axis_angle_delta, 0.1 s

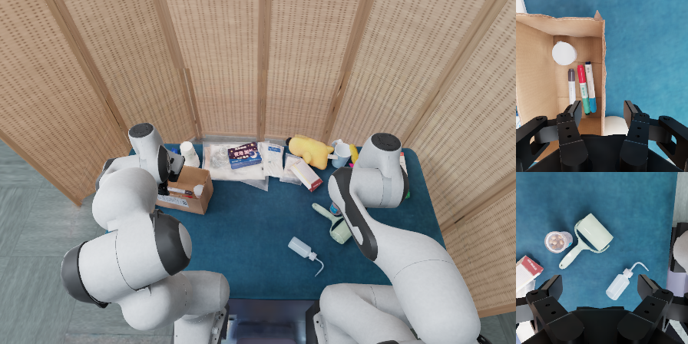R 323 -245 312, -1 -2 -100, -100 -3 1, 85. L 395 408 211, 0 0 -100, -99 13 0, 50. Camera -145 39 1226, 52 3 -85, 7 -100 1

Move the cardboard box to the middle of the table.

left position: 0.1 0.3 -0.3; rotation: -0.35 0.22 -0.91 0.4; gripper: 5.0
